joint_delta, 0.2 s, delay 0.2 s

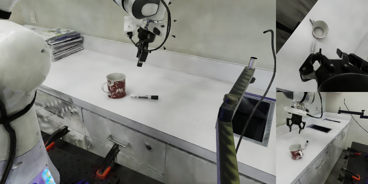R joints 1 25 -4 -111 31 137 33, 642 21 162, 10 32 -94, 85 47 25, 68. Camera -196 -388 498, 79 39 -47, 44 -90 0

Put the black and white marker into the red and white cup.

R397616493592536352481484
